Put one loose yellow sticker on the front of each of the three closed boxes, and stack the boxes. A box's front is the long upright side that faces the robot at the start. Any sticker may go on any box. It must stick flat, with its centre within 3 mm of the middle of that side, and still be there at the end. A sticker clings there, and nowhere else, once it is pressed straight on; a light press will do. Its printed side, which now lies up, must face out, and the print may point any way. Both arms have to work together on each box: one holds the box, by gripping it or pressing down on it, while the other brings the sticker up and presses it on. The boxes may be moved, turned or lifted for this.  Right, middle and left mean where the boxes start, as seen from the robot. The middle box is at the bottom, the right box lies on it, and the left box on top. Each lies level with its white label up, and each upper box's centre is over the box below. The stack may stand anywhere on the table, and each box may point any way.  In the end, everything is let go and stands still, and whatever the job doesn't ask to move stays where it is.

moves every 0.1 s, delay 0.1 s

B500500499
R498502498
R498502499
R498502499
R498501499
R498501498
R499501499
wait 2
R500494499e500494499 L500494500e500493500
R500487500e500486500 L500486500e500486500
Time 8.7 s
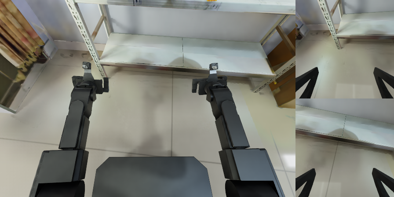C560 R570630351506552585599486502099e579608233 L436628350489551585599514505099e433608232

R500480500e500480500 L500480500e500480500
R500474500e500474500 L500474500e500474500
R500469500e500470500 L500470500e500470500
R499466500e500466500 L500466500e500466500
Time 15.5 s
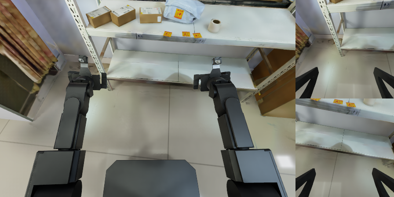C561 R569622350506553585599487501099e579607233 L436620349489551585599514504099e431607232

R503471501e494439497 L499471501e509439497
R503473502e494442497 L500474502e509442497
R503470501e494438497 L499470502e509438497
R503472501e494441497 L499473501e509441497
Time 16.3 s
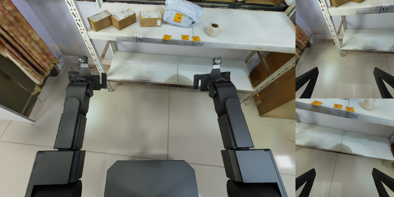C559 R569617354505553585599487503099e581603237 L436615352488552585599514506099e432603234

R503473502e493442497 L500474502e509442497
R503470501e494438497 L500470502e509438497
R503472501e493441497 L499473501e509441497
R503468501e493437497 L500469502e509437497
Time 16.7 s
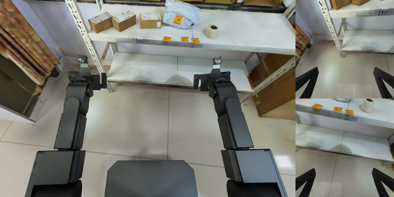C560 R569618347506552585599487501099e580604230 L436616346489551585599514504099e431604229

R503472501e494440497 L499472501e509440497
R503468502e493436497 L500468502e509436497
R503471501e494439497 L499472501e509439497
R503474501e494442497 L500474502e509442497
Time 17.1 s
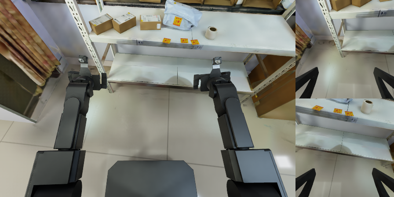C560 R570623349505553585599487502099e582608232 L438621348488552585599514505099e433608230

R503470501e494438497 L499470502e509438497
R503472501e494441497 L499473501e508441497
R503469501e493437497 L500469502e509437497
R503472501e493440497 L500472501e509440497
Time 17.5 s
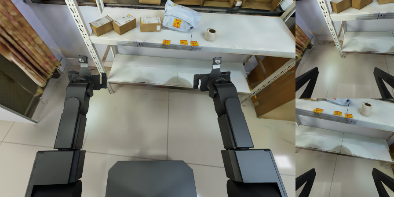C560 R576620353505552585599487502099e587606236 L443618351488551585599514505099e439606234

R503468501e494436497 L500468502e509436497
R503471501e494439497 L500471502e509439497
R503473502e493442497 L500474502e509442497
R503471501e494439497 L500471502e509439497
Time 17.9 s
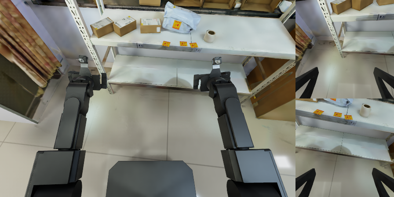C560 R570621354505552585599487501099e581606237 L437618353489551585599514504099e432606236

R503473501e494442497 L499474501e508442497
R503476501e493445497 L500477501e509445497
R503479501e494448497 L500480501e509448497
R502483500e494451497 L499484500e508451497
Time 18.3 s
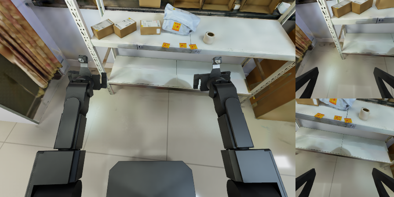C560 R569621351505551586599487502099e580607234 L436619351489550586599514504099e431606233

R502485500e494454497 L499485500e507454497
R502485499e494457497 L500485500e507457498
R500484499e494460498 L500484500e507460498
R501483500e494463498 L500484500e507463497
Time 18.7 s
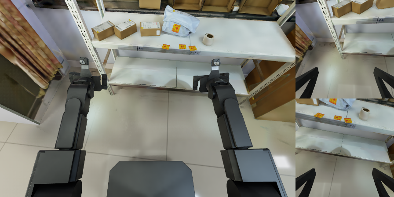C560 R568622354505552585599487503099e579605236 L435620352489551586599514505099e431605234

R501483500e495465499 L499484500e506466498
R501484500e496468498 L499484500e504468498
R499484500e496471499 L500483500e503471499
R498484500e496474499 L500483500e503474499
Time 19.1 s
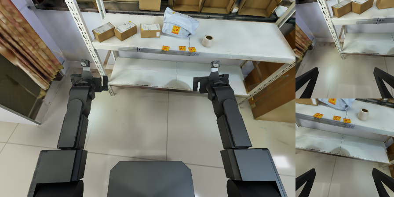C561 R570624352506552585599486502099e580604234 L436622352489551586599514505099e433604233

R498484500e496477499 L500483500e502477499
R497483500e496480499 L500484500e501479499
R498484500e498482500 L500484500e501482499
R499487500e499485500 L500487500e501485499
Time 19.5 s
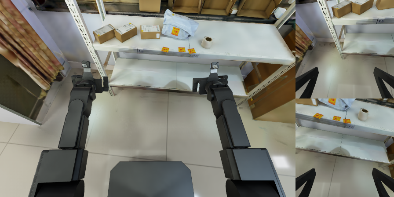C560 R569627353506552585599486501099e577606236 L435625354489551586599514504099e431606236

R498490500e499488500 L500489500e501488500
R498493500 L501492500e500491500
R498496500 L501495500
R498498500 L501498501
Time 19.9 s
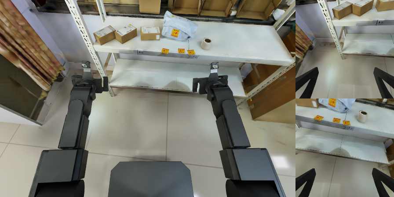C560 R571629351507552585599486501099e579609233 L437627352490551586599514504099e433609234

R498499500
R498499500
R498499500
R498499500
R498499500
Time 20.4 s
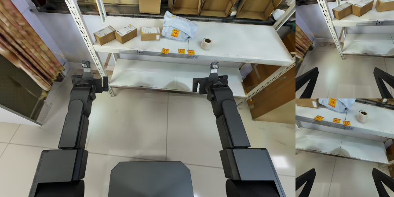C560 R571630351507552585599486501099e579609234 L437627352490550586599514504099e433609234

hold
B505499499
B510498500
B515498500
B518497500
B520496500
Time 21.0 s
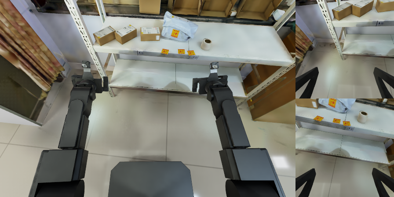C560 R571630352507552585599486501099e579609235 L437628354490550586599514504099e433609235

B520496500
B520495500
B520495500
B520495500
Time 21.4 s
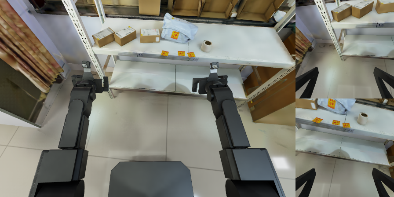C560 R572628352506552585599486501099e580607234 L438626352489550586599514504099e434607234

B520496500
B520496500
B520496500
B520496500
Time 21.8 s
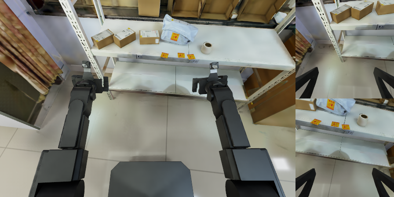C561 R570630350506552585599486502099e580609232 L437628349489550586599514505099e434609231

B520495500
B520495500
B520495500
B520495500
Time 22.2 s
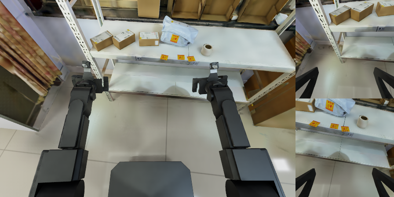C560 R570629355505552585599486502099e580608238 L436627354488550586599514505099e434608236

B520496500
B520496500
B520496500
B520496500
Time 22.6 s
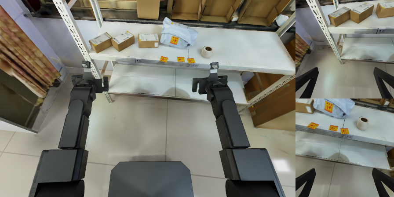C560 R570630354505552585599486502099e580609237 L436628353488550586599514505099e434609235

B520495500
B520495500
B520495500
B519495500
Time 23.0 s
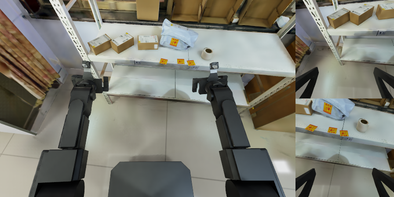C561 R571630353506552585599486501099e579609235 L437628354490550586599514504099e433609235

B519496500
B519496500
B520496500
B520496500
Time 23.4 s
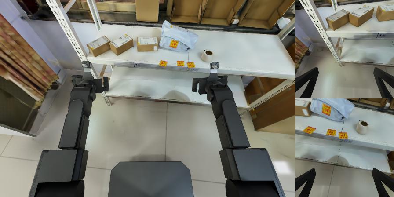C560 R571626352507552585599486500099e578605234 L437624353490550586599514503099e432605235

B520495500
B520495500
B520495500
B520496500
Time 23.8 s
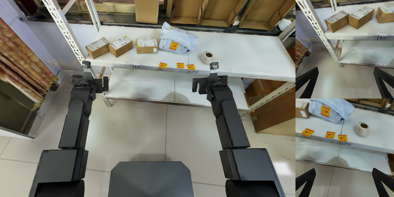C560 R570629355505552585599486502099e579608237 L436627354488550586599514505099e434608235

B520496500
B520496500
B520496500
B520495500
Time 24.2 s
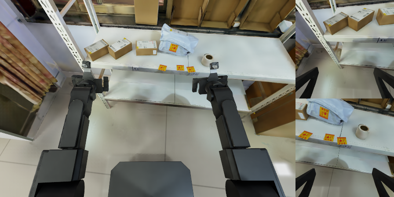C560 R570628354505552585599486502099e579607236 L436626353489550586599514505099e433607235

B520495500
B520495500
B520495500
B520496500
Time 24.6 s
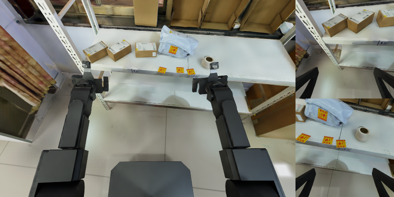C560 R569628352506552585599486502099e578607234 L436626352489550586599514504099e432607233

B520496500
B520496500
B520496500
B520495500
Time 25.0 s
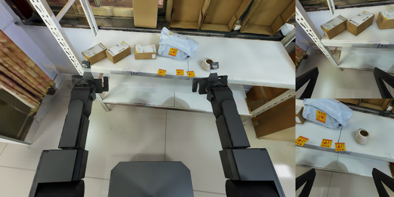C560 R569627351506552585599486501099e577606234 L435625352489550586599514504099e431606233

B520495500
B520495500
B520496500
B520496500
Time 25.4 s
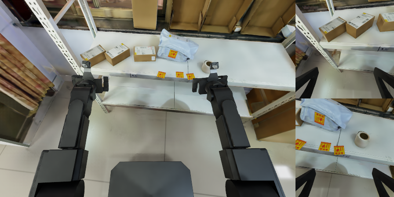C560 R570628354504552585599486503099e580607236 L436626352488550585599514506099e435607233

B520496500
B520495500
B520495500
B520495500
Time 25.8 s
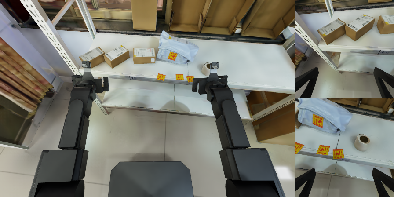C560 R569626351505552585599486502099e579605233 L436624350489550586599514505099e433605232

B520496500
B520496500
B519496500
B519496500
